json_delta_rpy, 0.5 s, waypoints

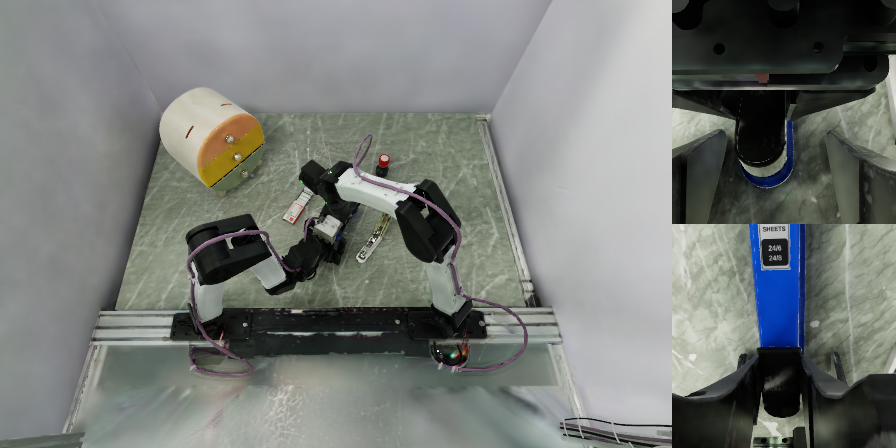R 278 -21 38, 22 -14 -96, -54 -84 0, 28. L 255 -13 19, 81 -52 -28, -54 -84 -1, 72. Camera -185 -7 936, 46 -1 -89, -1 -100 1

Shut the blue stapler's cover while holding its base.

{"right": {"position": {"x": -3.1, "y": -2.7, "z": -1.4}, "rotation": {"roll": -0.9, "pitch": 0.5, "yaw": 0.1}, "grip": 0.58}, "left": {"position": {"x": 2.6, "y": 1.5, "z": 1.2}, "rotation": {"roll": 0.0, "pitch": -0.3, "yaw": 0.5}, "grip": 0.85}}
